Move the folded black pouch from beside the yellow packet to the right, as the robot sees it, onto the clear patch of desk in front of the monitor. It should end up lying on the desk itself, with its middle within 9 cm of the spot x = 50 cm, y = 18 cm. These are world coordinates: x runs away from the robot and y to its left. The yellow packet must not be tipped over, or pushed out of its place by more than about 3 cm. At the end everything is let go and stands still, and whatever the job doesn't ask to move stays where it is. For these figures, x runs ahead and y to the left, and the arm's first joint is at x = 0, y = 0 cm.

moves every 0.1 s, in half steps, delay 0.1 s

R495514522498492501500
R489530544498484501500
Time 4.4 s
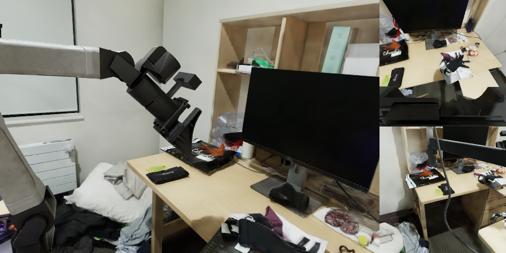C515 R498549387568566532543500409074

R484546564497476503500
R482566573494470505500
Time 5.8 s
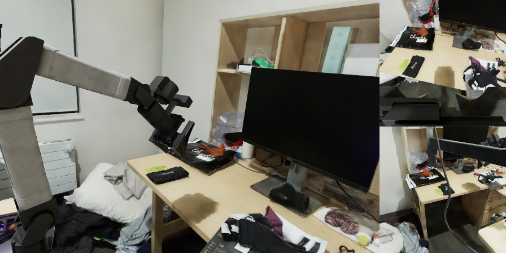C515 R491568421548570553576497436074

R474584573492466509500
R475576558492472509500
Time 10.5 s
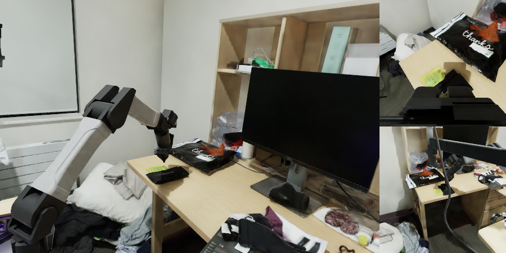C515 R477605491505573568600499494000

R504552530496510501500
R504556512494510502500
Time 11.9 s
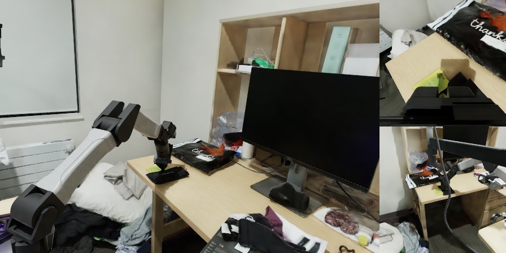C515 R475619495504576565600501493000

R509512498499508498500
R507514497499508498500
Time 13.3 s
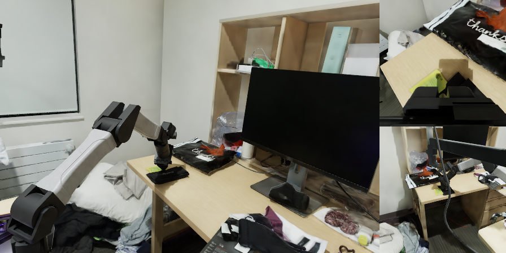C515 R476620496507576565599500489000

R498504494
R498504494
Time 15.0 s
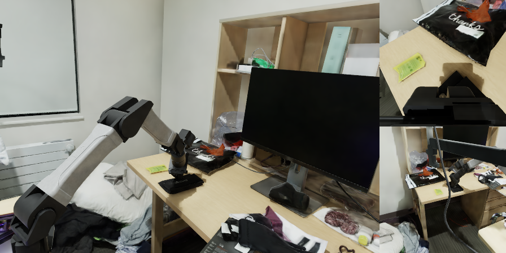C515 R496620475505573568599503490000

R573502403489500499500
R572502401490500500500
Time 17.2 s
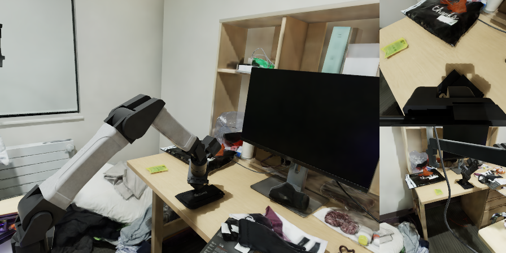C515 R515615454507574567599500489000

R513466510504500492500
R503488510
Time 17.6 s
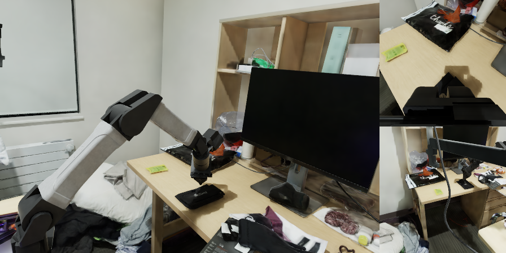C515 R517610454510573568599497488000

R498502504
R498502504
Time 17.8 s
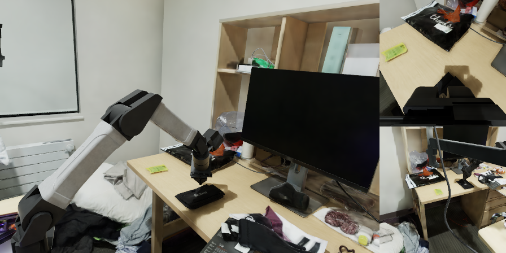C515 R517610454511573568599497488000

R500504503
R498506501
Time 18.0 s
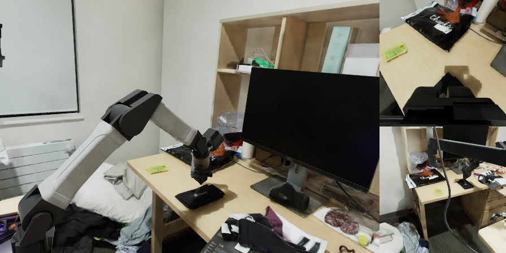C515 R517609454511572568599496488000

R498506501
R498506501
R498506501
R498506501
R497506500
R497506500
R494490489501498502540
R491472479501498502540
R482446455501498502540
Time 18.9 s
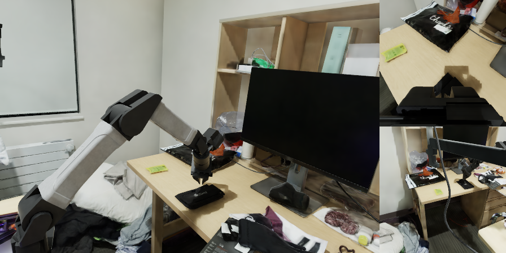C515 R517609454511572568599496488029

R470420434501498502540
R467398414501498502527
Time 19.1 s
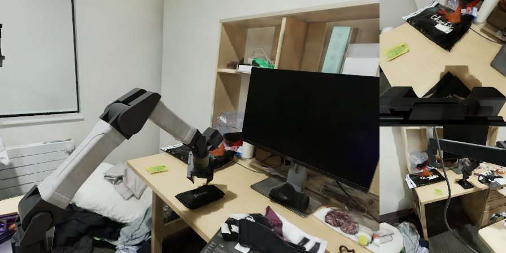C515 R515606451510574567599497489058

R472392404504500499516
R470406401
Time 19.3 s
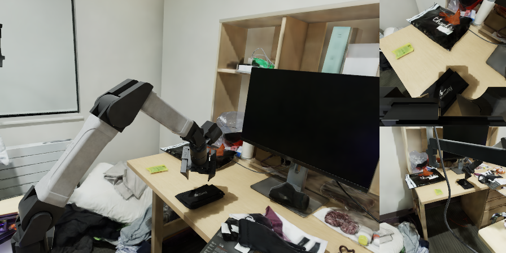C515 R514596445512573568599495488075

R460430399
R458456416501494507500
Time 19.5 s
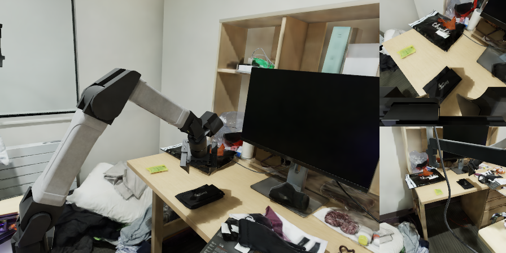C515 R513588437514571568599493486074

R458474431499494508500
R465490456499494508500
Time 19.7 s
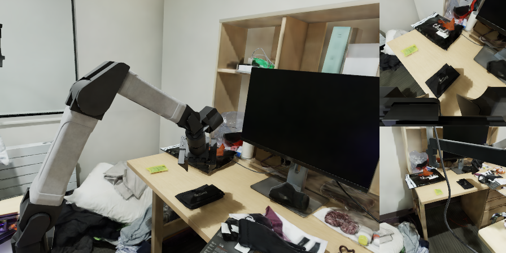C515 R512585432514572568599493487074

R470500473499494508500
R476502483501496507500
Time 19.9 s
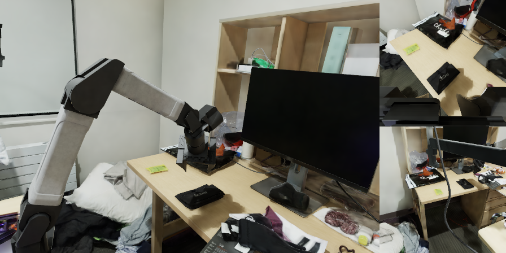C515 R510584430513572568599494488074

R479502486502496506500
R483502488502498506500
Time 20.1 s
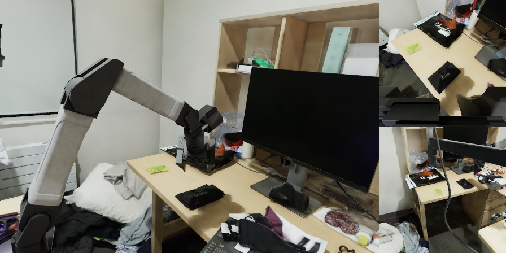C515 R510585430512573568599495488074

R483500488502498506500
R490496490
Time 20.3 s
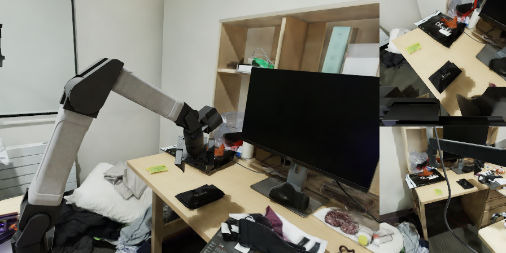C515 R508585429511573568599496489074

R495494494
R497496497
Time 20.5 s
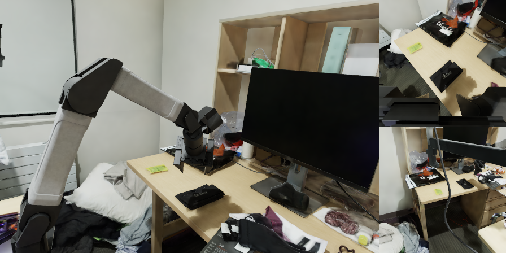C515 R508585428510572568599497489074

hold
hold
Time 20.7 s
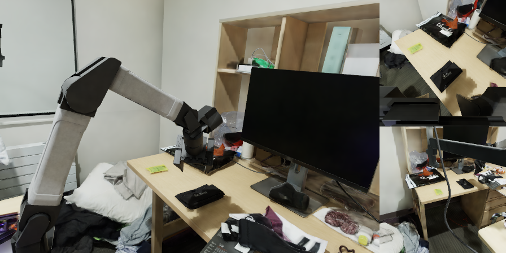C515 R508584428510572569599497489074

hold
hold
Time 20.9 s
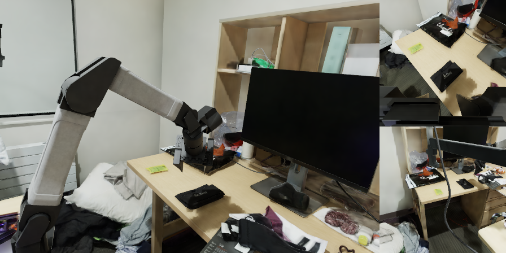C515 R508584428510572569599497489074

hold
hold
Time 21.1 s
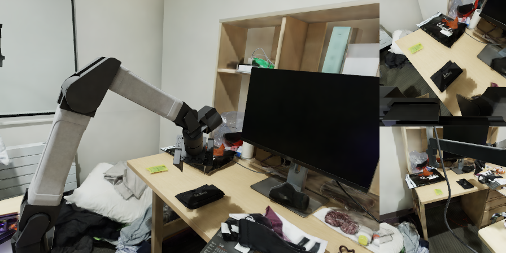C515 R508584428510572569599497489074

hold
hold
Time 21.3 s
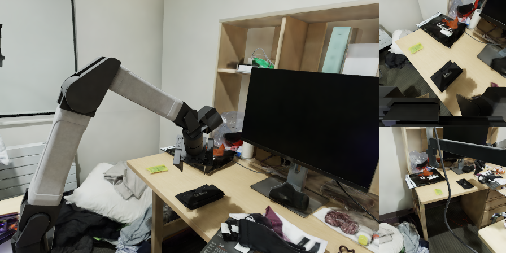C515 R508584428510572569599497489074

hold
hold
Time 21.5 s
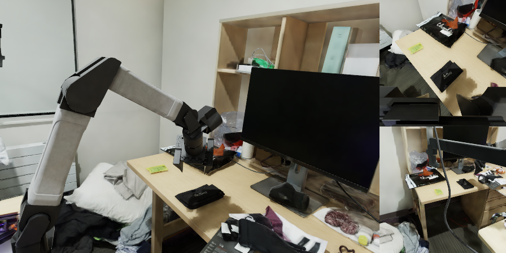C515 R508584428510572569599497489074

hold
hold
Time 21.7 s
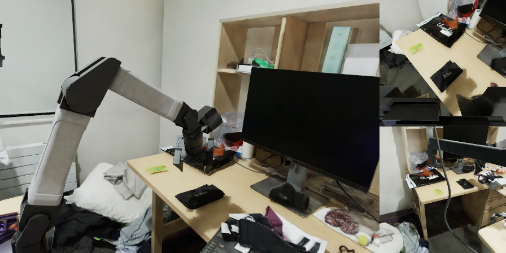C515 R508584428510572569599497489074

hold
hold
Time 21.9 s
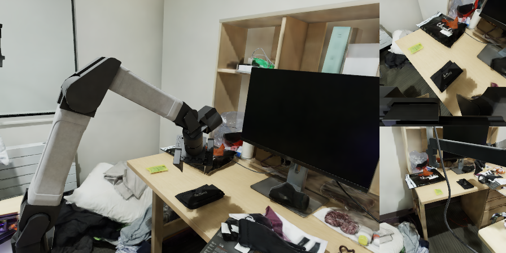C515 R508584428510572569599497489074

done
